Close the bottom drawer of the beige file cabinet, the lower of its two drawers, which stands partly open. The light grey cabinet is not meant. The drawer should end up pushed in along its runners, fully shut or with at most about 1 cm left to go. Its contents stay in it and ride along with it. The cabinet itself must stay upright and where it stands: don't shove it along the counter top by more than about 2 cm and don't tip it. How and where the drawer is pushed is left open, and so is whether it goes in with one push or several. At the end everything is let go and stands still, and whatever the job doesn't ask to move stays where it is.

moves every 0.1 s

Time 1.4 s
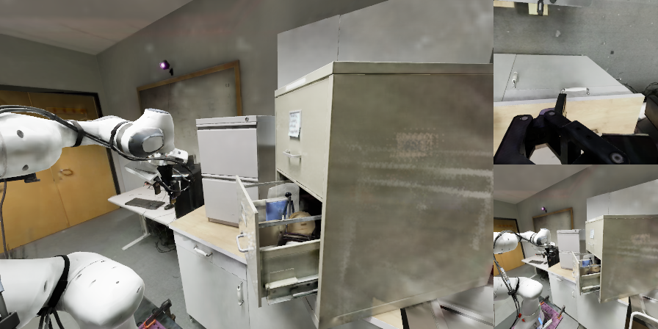C514 R415576417482596522416473547082e387524290

R507500500501503497460
R514501499501506495460
R534502498504515488460
R552502497506523481460
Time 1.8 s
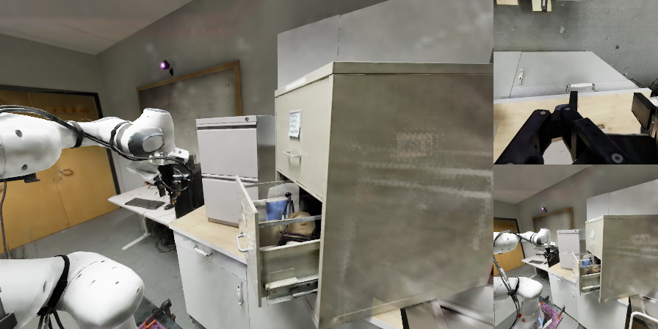C514 R419575418488596524418477552055e385525290

R566504494508529475460
R573505492508532472460
R576505490509534470460
R577505490509534470469
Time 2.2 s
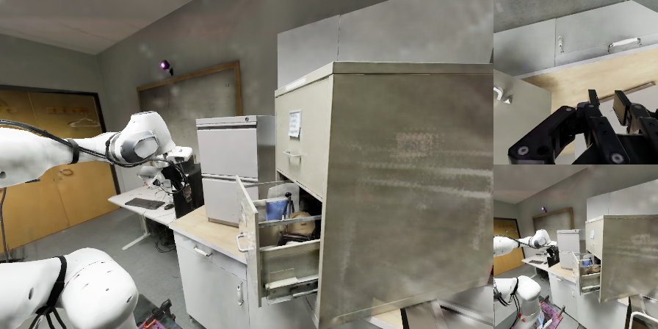C514 R440576418521593530433491574017e373530293

R577505491509535470479
R578504492508535470488
R581503494508534471500
R584501495507533471500
